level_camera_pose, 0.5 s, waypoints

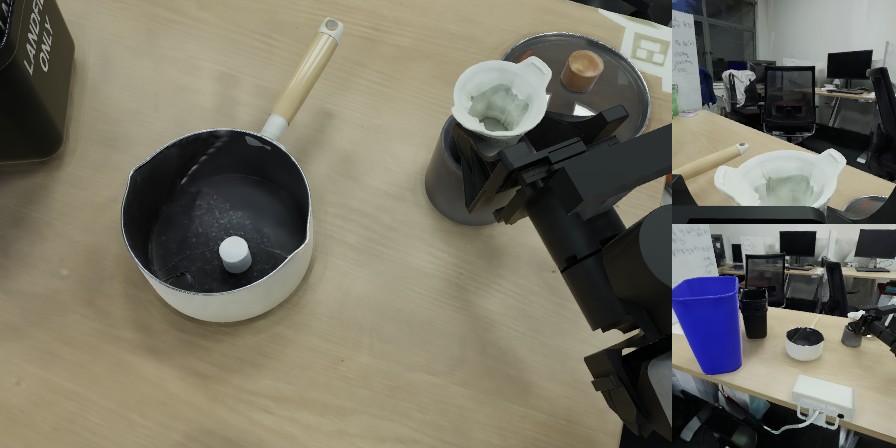R 138 456 331, -39 -13 91, 92 0 40, 55. Camera 559, 1 89 46, 100 -1 0
R535614333461487591592500540055

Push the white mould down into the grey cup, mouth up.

R535616333461492592592498539068
